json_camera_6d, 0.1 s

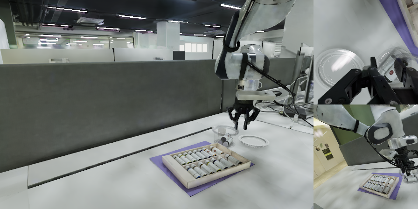R 375 100 812, 0 97 25, -99 -3 11, 29. Camera 404, -2 -97 -23
{"arm": {"position": [0.375, 0.100, 0.812], "rotation": [-0.111, 0.246, -0.963, -0.994, -0.029, 0.107], "gripper": 0.029}}

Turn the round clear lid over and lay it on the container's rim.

{"arm": {"position": [0.454, 0.100, 0.837], "rotation": [-0.502, 0.208, -0.840, -0.865, -0.100, 0.492], "gripper": 0.030}}
